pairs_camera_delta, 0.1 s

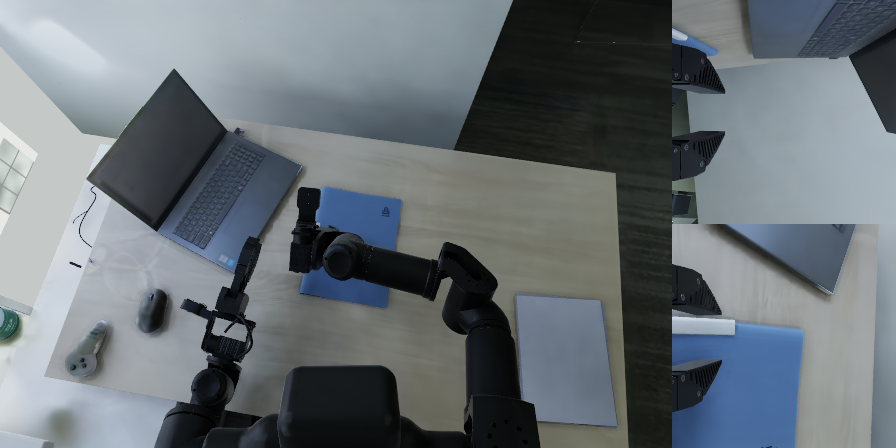R -45 15 1245, 6 -14 99, 99 9 -5, 46. L -197 49 1152, 29 -91 31, 4 -31 -95, 39. Camera 1228, -2 -37 -93

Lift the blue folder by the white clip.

R: position x=-7 y=+0 z=+2 rotation rx=+0.6 ry=+0.3 rz=-0.4 grip=-1 | L: position x=+2 y=+4 z=+0 rotation rx=-0.5 ry=+1.4 rz=-0.4 grip=-1
